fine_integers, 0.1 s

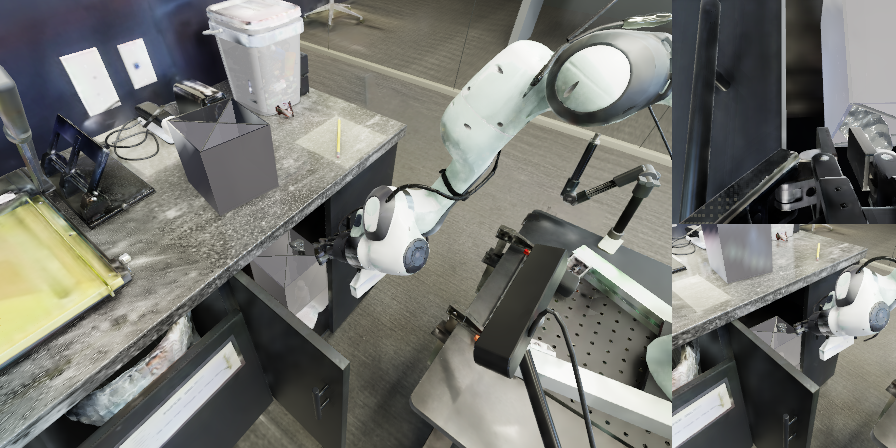R 728 109 177, 81 -6 -59, 7 100 -1, 13. Camera 278 548 909, 46 -52 -72, -74 -67 0
72811,10863,17656,701,21978,-442,1346

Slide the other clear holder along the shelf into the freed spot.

73838,11053,16072,734,22051,-328,1299
